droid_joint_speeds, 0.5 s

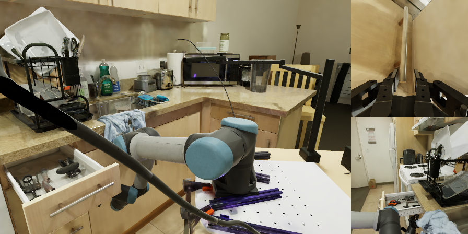R joints -217 15 53 -286 -47 -90, 690 -140 -211, 87 20 44, -49 37 79, 26. Camera 150 680 370, 8 -95 -31, -100 -9 0

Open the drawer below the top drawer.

[0.01, -0.04, 0.20, -0.16, -0.04, -0.01, 0.70]
